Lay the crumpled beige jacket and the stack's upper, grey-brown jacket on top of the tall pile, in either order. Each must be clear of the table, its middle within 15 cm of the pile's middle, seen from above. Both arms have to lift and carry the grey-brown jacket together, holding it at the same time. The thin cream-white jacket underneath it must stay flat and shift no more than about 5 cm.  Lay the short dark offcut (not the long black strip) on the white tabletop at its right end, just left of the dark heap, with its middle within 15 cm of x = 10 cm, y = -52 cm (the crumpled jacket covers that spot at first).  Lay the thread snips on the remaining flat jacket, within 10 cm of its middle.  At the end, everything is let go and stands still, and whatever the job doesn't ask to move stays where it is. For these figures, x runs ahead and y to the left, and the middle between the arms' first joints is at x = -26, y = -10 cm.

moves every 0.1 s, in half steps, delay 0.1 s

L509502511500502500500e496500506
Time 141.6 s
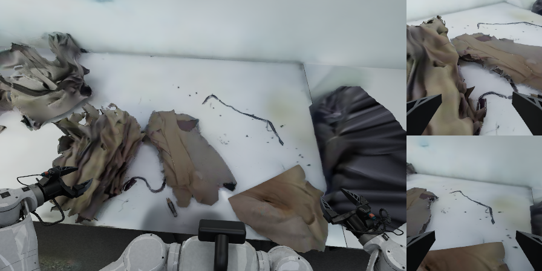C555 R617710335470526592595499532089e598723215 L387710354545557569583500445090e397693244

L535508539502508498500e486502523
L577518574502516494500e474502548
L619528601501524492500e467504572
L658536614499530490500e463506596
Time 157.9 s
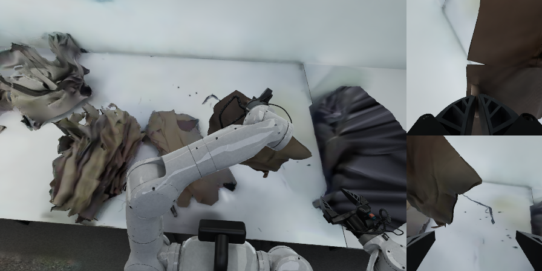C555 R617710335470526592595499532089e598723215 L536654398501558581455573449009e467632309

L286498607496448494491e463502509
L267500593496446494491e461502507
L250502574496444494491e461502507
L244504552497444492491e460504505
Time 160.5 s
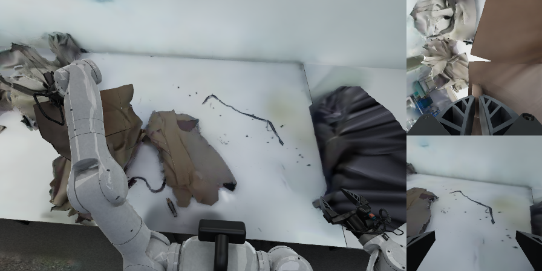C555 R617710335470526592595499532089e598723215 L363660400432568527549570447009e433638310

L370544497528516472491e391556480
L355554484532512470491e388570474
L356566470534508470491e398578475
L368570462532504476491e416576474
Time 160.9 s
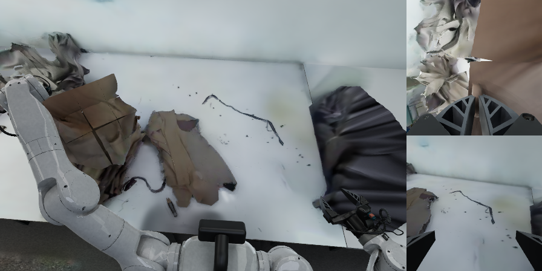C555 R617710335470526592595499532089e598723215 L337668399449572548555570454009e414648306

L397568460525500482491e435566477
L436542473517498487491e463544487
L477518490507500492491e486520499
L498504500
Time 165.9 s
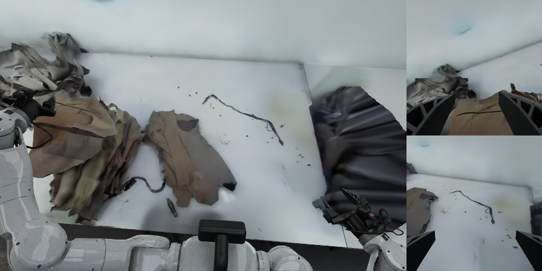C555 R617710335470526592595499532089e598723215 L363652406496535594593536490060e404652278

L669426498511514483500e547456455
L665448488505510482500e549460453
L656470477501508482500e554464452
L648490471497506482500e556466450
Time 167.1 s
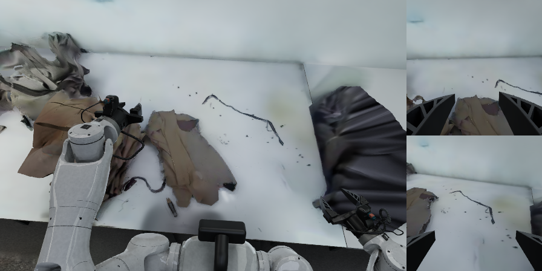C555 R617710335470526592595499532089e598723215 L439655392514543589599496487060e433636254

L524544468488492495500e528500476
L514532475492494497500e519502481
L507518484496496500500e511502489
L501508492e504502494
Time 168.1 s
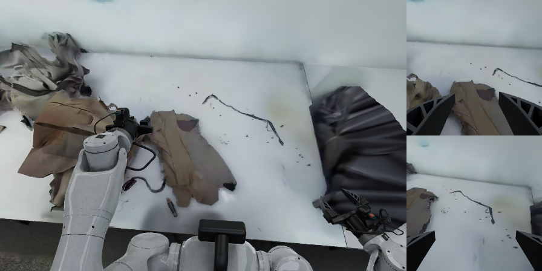C555 R617710335470526592595499532089e598723215 L444664386511550586599492492060e439635250

L500508506e494498506
L504534524496502498500e482494527
L515570549492506495500e464490558
L521610566489506491500e446490586
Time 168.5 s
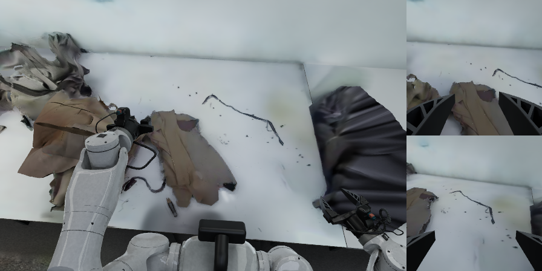C555 R617710335470526592595499532089e598723215 L444667390512550586599491492060e436635254

L529644572487504487500e434498610
L531672570485502483500e425512627
L532694558481498479500e418532636
L527710540478492474500e418554636
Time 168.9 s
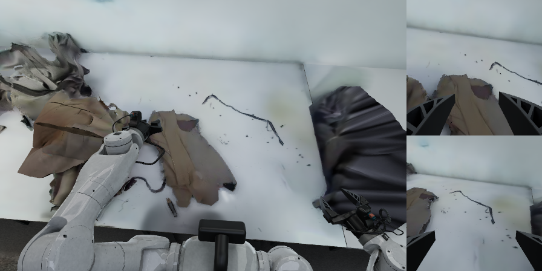C555 R617710335470526592595499532089e598723215 L449694405517553583598482492060e423636275

L521716520478484470500e421576627
L508714497478476470500e424594609
L498706474476472470500e432602585
L487690457476470472500e441604562
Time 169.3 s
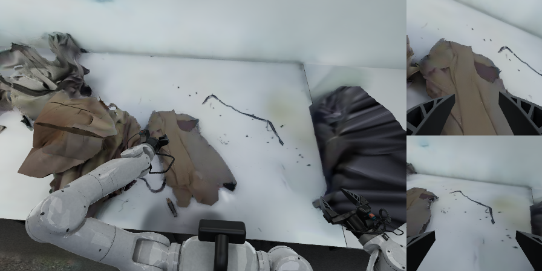C555 R617710335470526592595499532089e598723215 L451733409516559579593463509060e408651297

L478668446478468478500e451598541
L478638442479470482500e460584523
L482602449483476487500e471564512
L488562467490486493500e484540505
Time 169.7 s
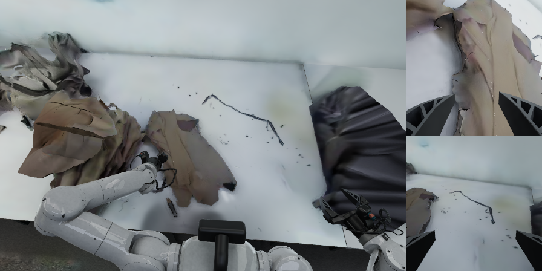C555 R617710335470526592595499532089e598723215 L446763400508567573582454534060e399668305

L497526486496496498500e494518502
L500508496
hold
hold
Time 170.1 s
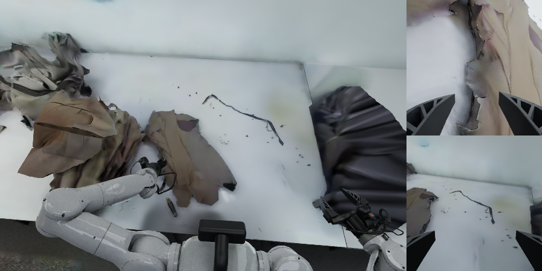C555 R617710335470526592595499532089e599723215 L445768397506569572580453538060e397672306

hold
R500500502e502500502
R499498510500498502500e512496505
R499494520500494504500e525492514
R498494532499492508500e537486521
R497492542499492510500e544482527
R494494554499490510500e554478536
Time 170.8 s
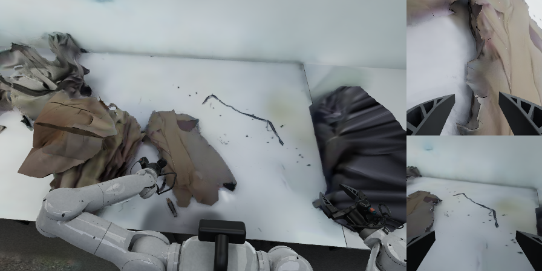C555 R617708339465525590593503536089e604721218 L445768397506570572580453538060e397672306

R489494563497486512500e561474546
R485496573495484514500e566468557
R480500583493486516500e567464567
R473506590491486515500e566462579
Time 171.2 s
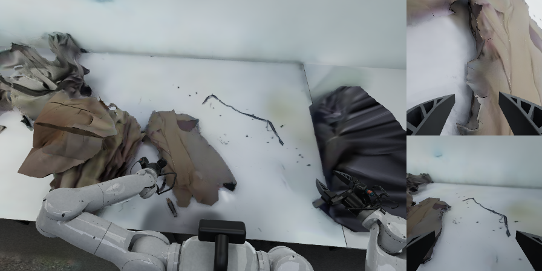C555 R614706353455523586589512544089e616715229 L445768397506570572580453538060e397672306

R465512598487484515500e564460591
R458520605485484517500e559458602
R448528611481486515500e550458612
R440538612479486513500e539458621
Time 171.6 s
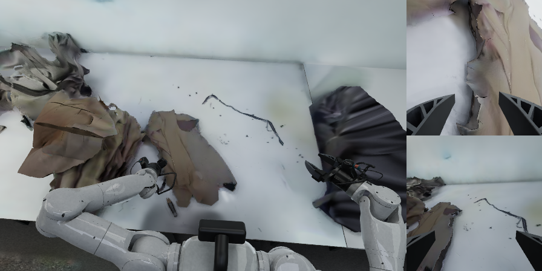C555 R607709373443524579582527551089e628707247 L445768397506570572580453538060e397672306

R428546611477486510500e529458628
R420558611475488508500e516460634
R408564608473490506500e502464639
R400570603472492504500e488468639
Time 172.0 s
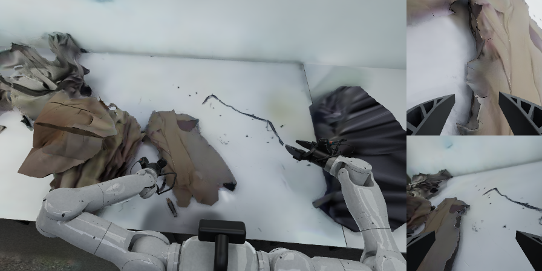C555 R592718396435531569575542551089e633699273 L445768397506570572580453538060e397672306

R395576595472492500500e474470638
R390582586474492496500e460474633
R386586576474492494500e447480628
R385586564476494492500e437486620
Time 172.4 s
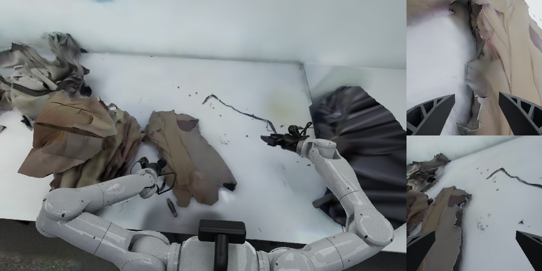C555 R571733415432543559572552546089e627694300 L445768397506570572580453538060e397672306

R384586554479494490500e428490609
R384582546481494489500e421494601
R387578538483494487500e417498590
R392570528487494487500e416500578
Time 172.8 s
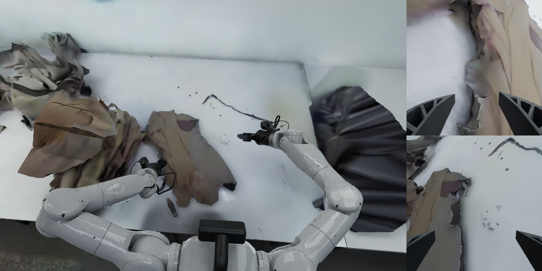C555 R548750426433555549574554540089e613692321 L445768397506570572580453538060e397672306

R396564521489496487500e417502566
R405558515491496487500e420504554
R411550508493496489500e425506545
R423542505495496490500e433506535
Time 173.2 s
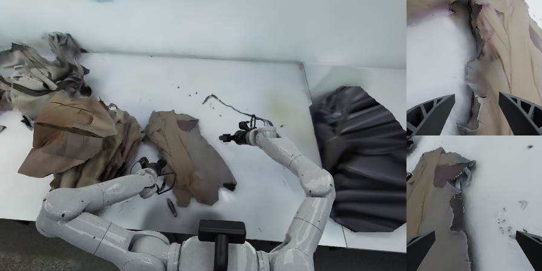C555 R528762430437564543577551538089e597692334 L445768397506570572580453538060e397672306

R436534501495496492500e442506528
R448526500496498494500e452504521
R464520501498498494500e465504514
R478512500e479504509
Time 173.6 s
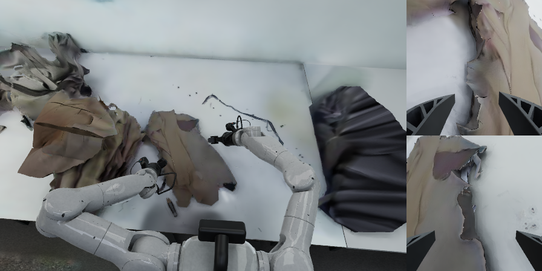C555 R515768430439569540579548538089e586693339 L445768397506570572580453538060e397672306

R494506500e492502503
hold
hold
hold
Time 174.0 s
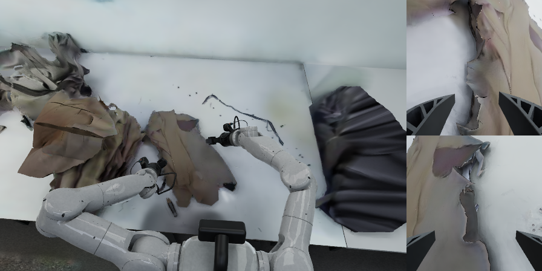C555 R514769430440569539579547539089e584693340 L445768397506570572580453538060e397672306

hold
R500508502500500500460 L500510500500500500470
R500516502500500500460 L500518500500500500470
R498520500500500500460 L498522498498500500483
R498518498500500500474 L498520498
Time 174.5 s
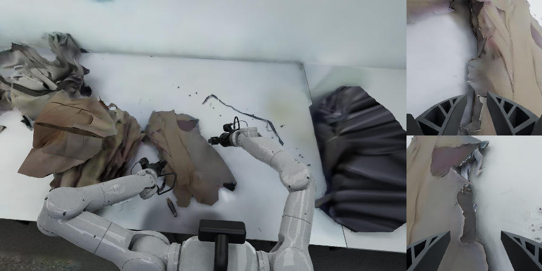C555 R514770430440569540579547539050e584694340 L445770397507569572580453538031e397673307

R498516500500500500486 L498518498
R500516500 L498518498
R500514500 L498516500
R500512500 L498512500
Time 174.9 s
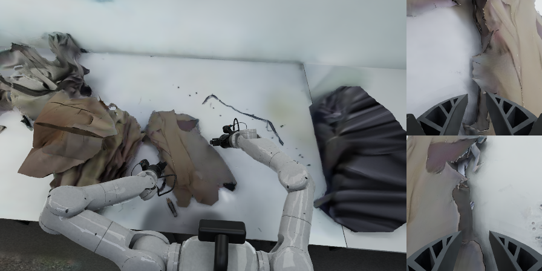C555 R514773430440569540579547538031e583696340 L445774397507570571580453538030e397674309

R498512500 L498510500
R498510500 L500510500
R500510498 L500510500
R500508500 L500510500
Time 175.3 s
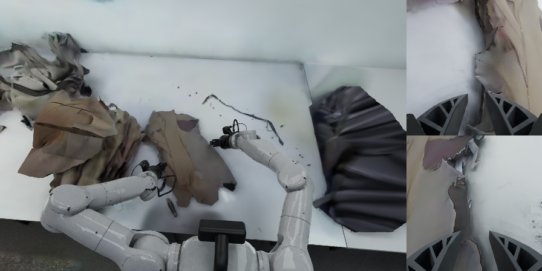C555 R513775430440569540579547538031e583697340 L445776397507570571580453538030e398675310

R500510500 L498508500
R500508500 L498506500
R500508500 L498506500
R500508500 L500508500
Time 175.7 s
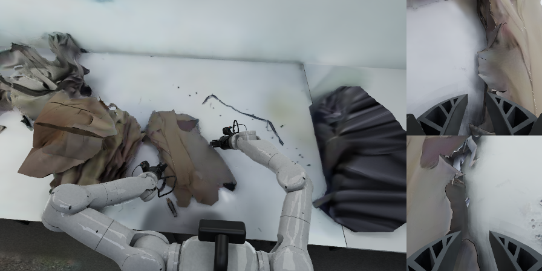C555 R514777430440569540579547538031e582698341 L444778397507570571580453538030e398676311

R498508498 L500508500
R498508498 L500508500
R498508500 L498506500
R500510500 L498506500
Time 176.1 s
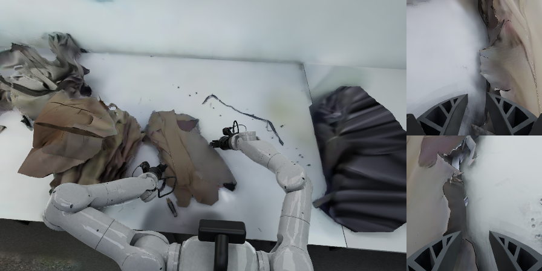C555 R513778430440569540579547538031e582698341 L445779397507570571580453538030e398677312

R500508500 L498508500
R500506498 L500508500
R498504498 L500504498
R500504498
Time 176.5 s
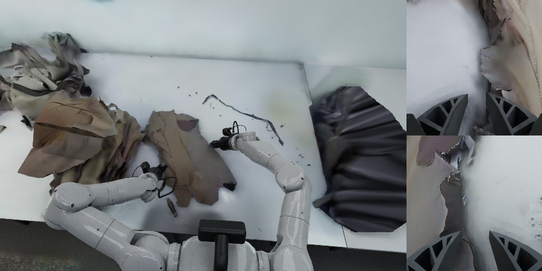C555 R514779431440569540579547538031e582699341 L445780397507570571580453538030e398677312

R500504498
R500504498
hold
R500502500498502500469 L498502498500500500469
R500502500498502500469 L498502498500500500469
R500504498500500498483 L498504498500500500484
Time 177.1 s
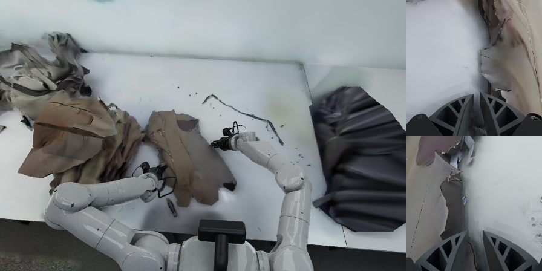C555 R514779430440569540580547538014e582699341 L444780397507570572580453538014e398677312

R498500500500500500489 L500502500500500500490
R500500500500500500490 L500502500500500500490
R500500500500500500490 L500502500500500500490
hold
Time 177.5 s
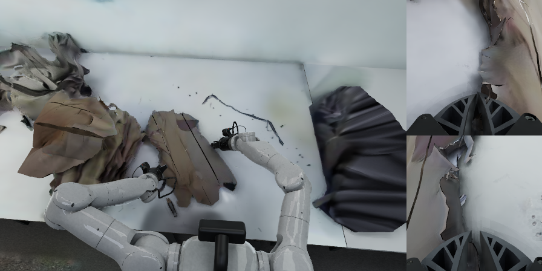C555 R513779430440570540580547538010e582699341 L444780397507570571580453538011e398677312

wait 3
R498488500 L502488502500500502490
R494478498500500502490 L506476504498500506490
R492472497 L509468509498500506490
R492470497 L513462513500502504490
R488470495498500504490 L513460511502502504490
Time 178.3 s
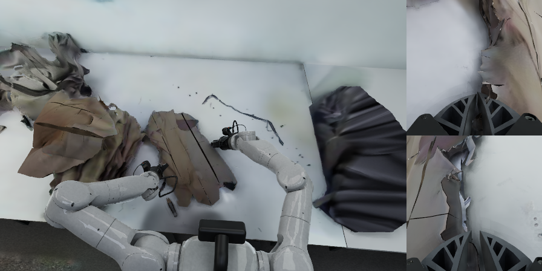C555 R513776430440569540580547538010e583697341 L445778397504572569581457540011e399674313

R488474495 L511464511502502504490
R490474495 L513464511502502506490
R488470493500500504490 L511462509500502506490e502490496
R488468493 L511460509500502506490e501492492
